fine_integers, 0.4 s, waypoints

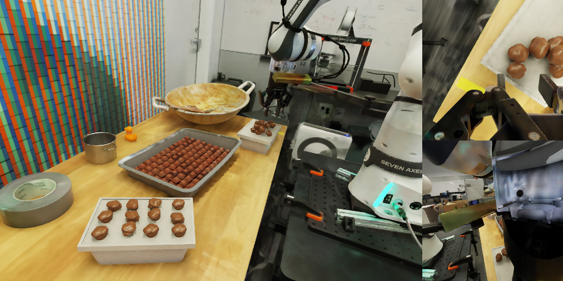R 366 -282 112, -1 0 -100, 82 58 -1, 40. Camera 213 680 414, 35 -83 -43, -90 -43 9
36625,-28217,11182,-14401,-27828,27,4035

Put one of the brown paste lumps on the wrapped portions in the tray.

37104,-28482,7636,-14435,-27885,49,4059
